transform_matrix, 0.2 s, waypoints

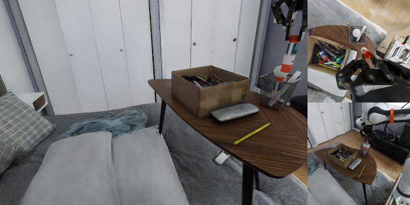R 421 -54 253, 5 -13 -99, -93 -37 0, 26. Camera 35 478 319, 87 -26 -42, -31 -95 -5
matrix: 0.365 -0.929 0.053 0.421 -0.920 -0.369 -0.133 -0.054 0.143 0.000 -0.990 0.253; gripper: 0.026

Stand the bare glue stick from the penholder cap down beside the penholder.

matrix: 0.370 -0.927 0.057 0.375 -0.916 -0.375 -0.142 -0.043 0.153 0.001 -0.988 0.203; gripper: 0.000
